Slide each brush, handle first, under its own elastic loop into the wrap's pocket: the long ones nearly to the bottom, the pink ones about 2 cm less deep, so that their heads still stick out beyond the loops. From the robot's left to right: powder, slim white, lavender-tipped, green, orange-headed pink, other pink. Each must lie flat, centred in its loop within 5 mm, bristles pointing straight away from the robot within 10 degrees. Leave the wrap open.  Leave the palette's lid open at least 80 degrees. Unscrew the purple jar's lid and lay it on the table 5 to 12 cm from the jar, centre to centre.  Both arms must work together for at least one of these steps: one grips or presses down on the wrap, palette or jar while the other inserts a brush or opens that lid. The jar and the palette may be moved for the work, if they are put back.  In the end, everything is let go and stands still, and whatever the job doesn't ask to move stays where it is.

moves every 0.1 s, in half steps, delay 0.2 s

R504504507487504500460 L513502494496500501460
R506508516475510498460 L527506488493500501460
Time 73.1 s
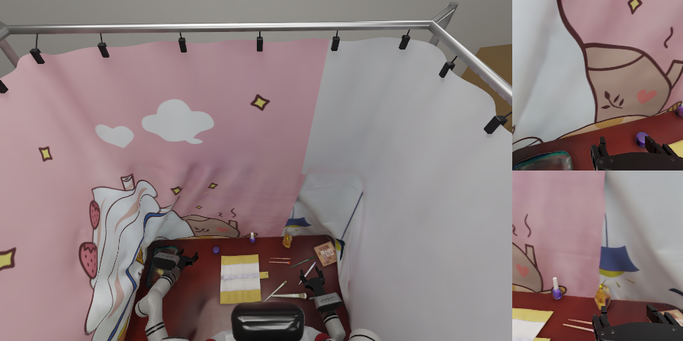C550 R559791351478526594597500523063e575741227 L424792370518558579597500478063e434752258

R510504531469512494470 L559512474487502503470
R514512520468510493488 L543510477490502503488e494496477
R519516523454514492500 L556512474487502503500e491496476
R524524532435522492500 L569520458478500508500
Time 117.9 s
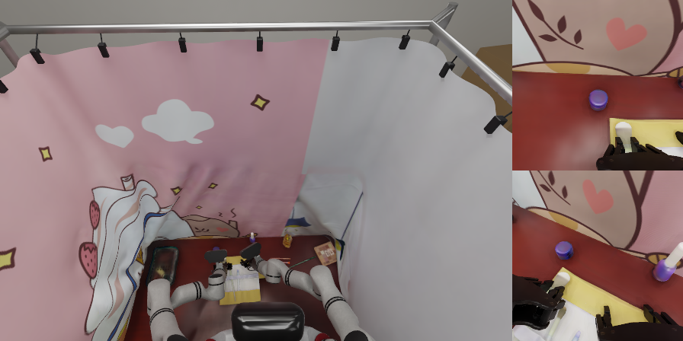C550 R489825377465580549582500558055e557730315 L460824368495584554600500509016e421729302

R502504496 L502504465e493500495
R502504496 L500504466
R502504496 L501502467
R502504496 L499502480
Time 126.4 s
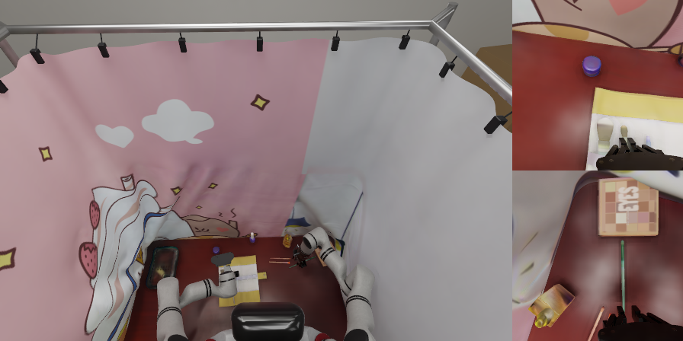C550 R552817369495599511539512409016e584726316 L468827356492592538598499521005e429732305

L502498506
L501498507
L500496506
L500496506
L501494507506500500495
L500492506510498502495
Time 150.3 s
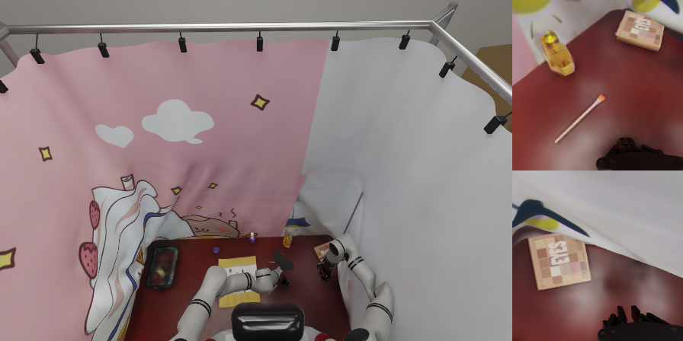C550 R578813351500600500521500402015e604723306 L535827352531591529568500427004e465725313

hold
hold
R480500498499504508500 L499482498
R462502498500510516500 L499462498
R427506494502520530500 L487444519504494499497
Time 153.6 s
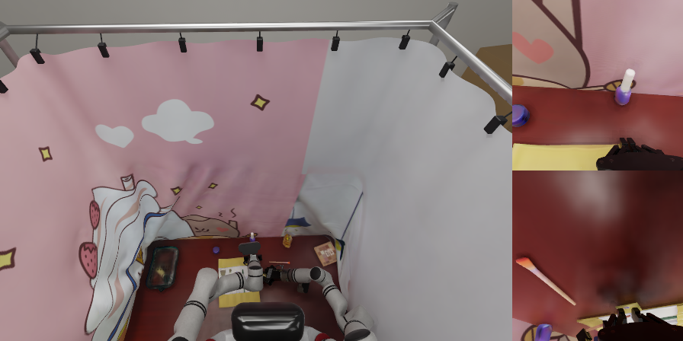C550 R507826355432569523468500405015e582747291 L495823378494582556599500511004e458728312

L505508472492500499497
L506506469494500500497
L501506467
L500504469497500500497
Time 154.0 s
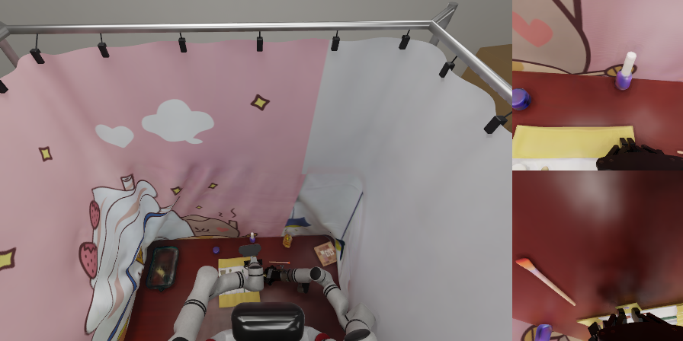C550 R507826355432569523468500405015e583747291 L496825372494587550599500511004e458727313

L500504469
Re511492509 L500504469497500500497
Re513492510 L500504466
L500504469497500500497
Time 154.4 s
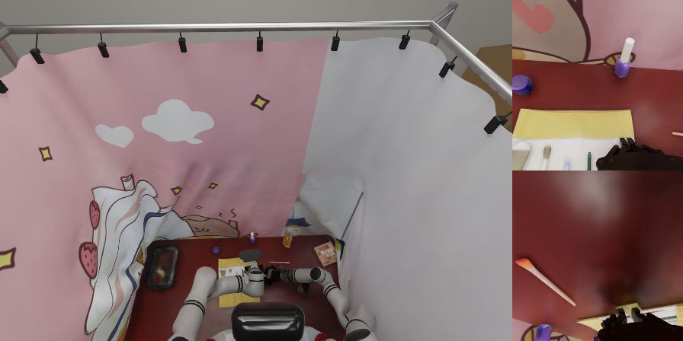C550 R507826355432569523468500405015e584746292 L497826365495588548599500511004e456728313

L500504469
L500502469
L500502479
L501502492
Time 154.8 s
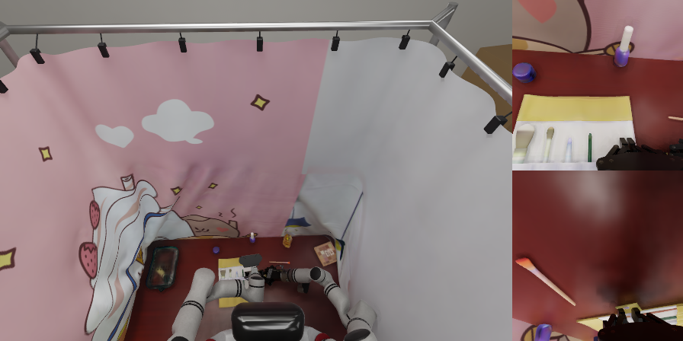C550 R507826355432569523469500405015e585745293 L497827359495588547599499511004e455729312

L500502497
L500502497
L500502497
L500502497
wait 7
R509480498 L500498497500500500514
R519460497 L500494497500500500508
R535462520502494475500 L499494498498500501505
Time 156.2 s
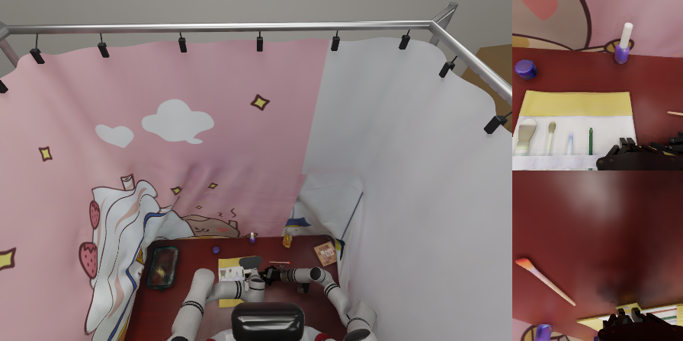C550 R507825355432570522469500405015e586745294 L497827358495588547599499511005e454729312

R548476538502488449500 L494498500
R550472563508478435500 L497476503
R552476566506476430500 L498454504
R546478561505476431500 L487438482497512500507
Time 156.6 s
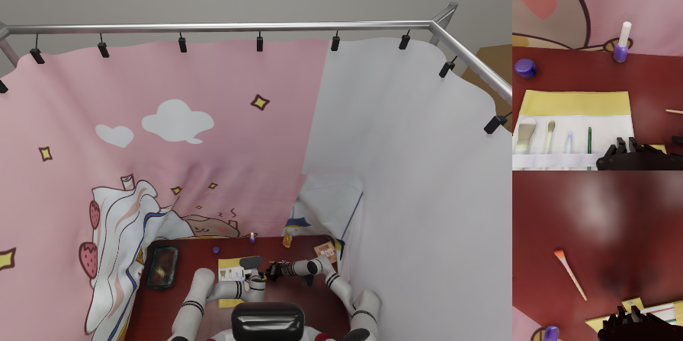C550 R515821358450585518473504404015e588737302 L498826356495589546599500511011e453728312

R536478556504478436500 L473436455490524501507
R517482536502486456500 L455448434484532503500
R502484522501490473500 L453458425483536501500
R495494507498494488500 L462474443486526502500e434480496
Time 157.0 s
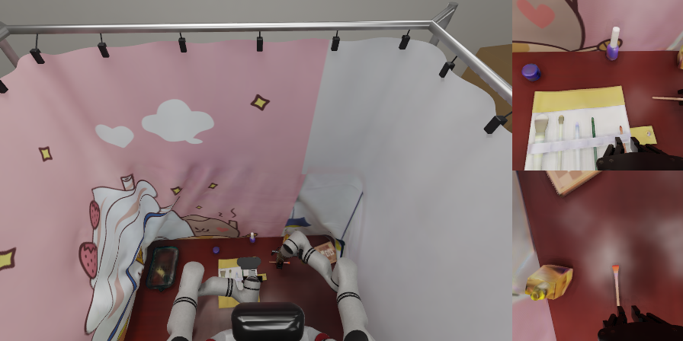C550 R527818370493598516491515402015e571723320 L496815348501592540600500498017e445723316

R487496500 L472482466491516502500e457492492
R487498497 L488488489497508500500
R489498499 L494492502
R489498499 L501494510
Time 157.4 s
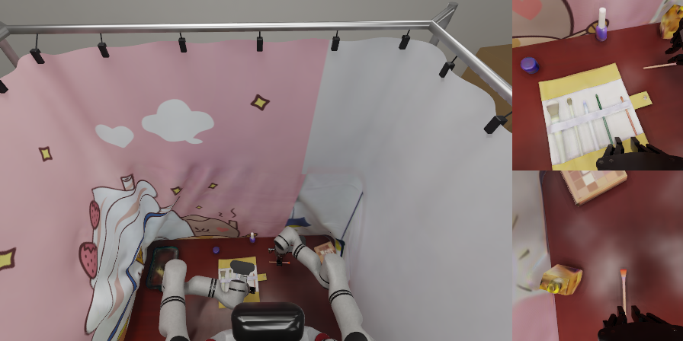C550 R529817372502599515495515401015e562720322 L489811336506595530598500480018e433719316

R489496499 L501494510
R492498499 L499494508
R496498501 L499496508
L501496507
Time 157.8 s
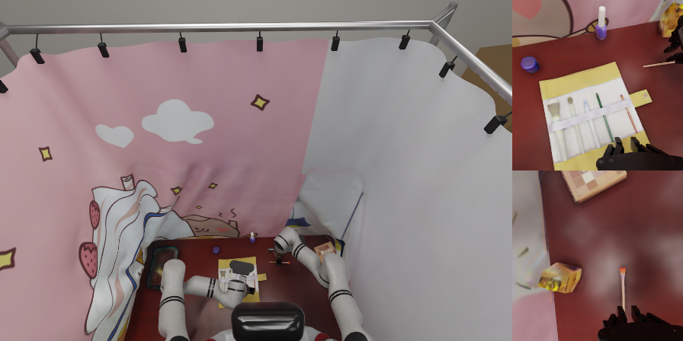C550 R528817372501599515496515401015e562720322 L489810335506595529598500480018e433719316

L500498506
hold
hold
hold
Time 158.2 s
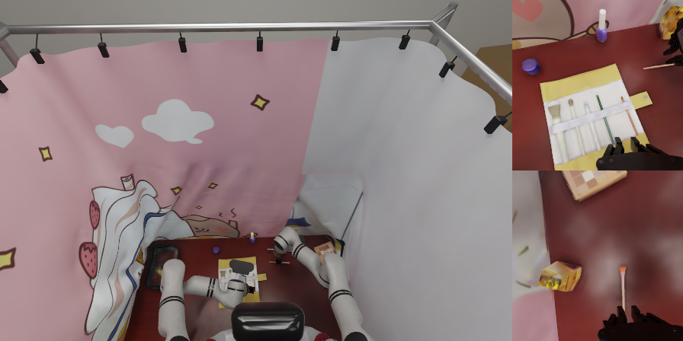C550 R527817372500599515496515401015e562720322 L489810336506595530598500480018e432718316

hold
R513516500
R527532501
R538542499
R533542496
R517536496
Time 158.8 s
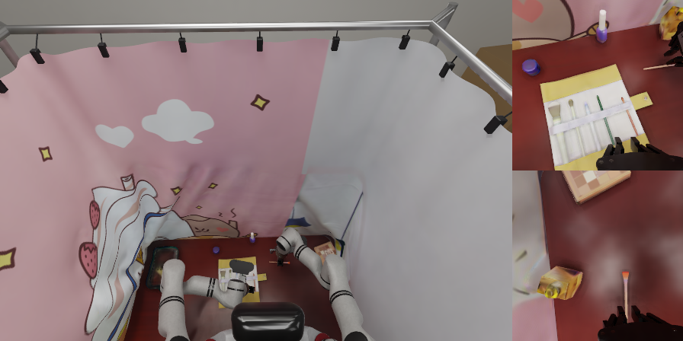C550 R530820372500599516496516401015e563721321 L489810336506595530598500480018e432718316

R509530495
R498518494500500500495
R496512495500500500495
R500510497
